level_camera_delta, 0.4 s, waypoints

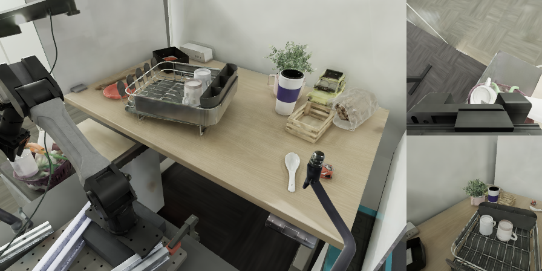R -628 613 673, -53 84 -13, 4 17 98, 32. Camera 784, 1 61 79, 100 -1 0

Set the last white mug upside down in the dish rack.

R496512493499500501499
